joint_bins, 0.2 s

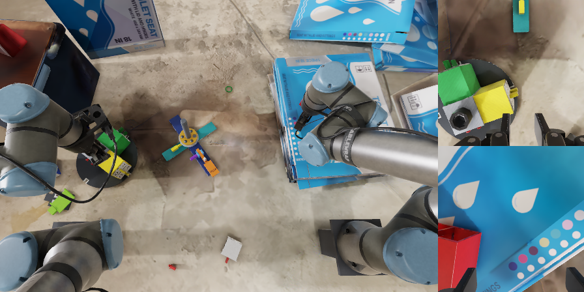R joints -50 -101 -131 -38 76 167, 445 -332 205, 11 -21 -97, -78 58 -22, 88. L joints -81 -64 -144 -61 90 64, 282 355 292, 2 -2 -100, -82 -57 0, 28. Camera 75 7 945, 33 -1 -94, -1 -100 1

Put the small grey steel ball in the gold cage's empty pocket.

104 133 122 132 139 87 252 128 128 128 128 128 128 83
